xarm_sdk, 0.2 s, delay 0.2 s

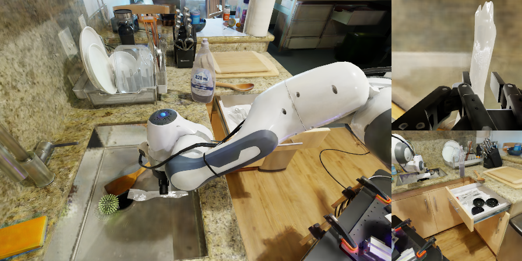R 617 486 41, 4 8 -100, -88 48 0, 31. Camera 262 617 680, 58 -44 -68, -59 -81 2
arm.set_servo_cartesian([617.1, 486.1, 40.8, 180.0, 5.0, -118.7])
arm.set_gripper_position(301)

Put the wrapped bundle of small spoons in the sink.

arm.set_servo_cartesian([615.3, 481.7, 160.8, 179.9, 4.9, -118.4])
arm.set_gripper_position(299)
